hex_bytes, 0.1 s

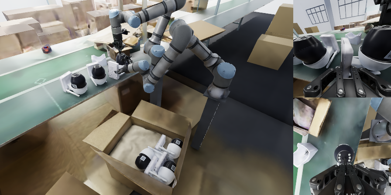R -230 563 1231, 2 100 4, 86 0 -51, 0. L -257 682 1113, -79 44 44, 53 13 84, 25. Camera 756, 0 66 75, 100 0 0

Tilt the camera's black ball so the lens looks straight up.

8008008008008008008AC800800800800800800F31
